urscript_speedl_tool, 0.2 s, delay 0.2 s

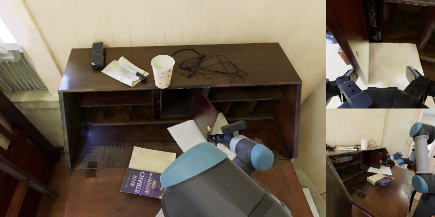R 245 819 474, -26 65 72, 94 0 34, 85. Camera 877, 0 80 59, 100 0 0

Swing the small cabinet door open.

speedl(in_tool([0.005, 0.049, 0.005, 0.09, 0.00, -0.09]), a=5)
rq_move(0)
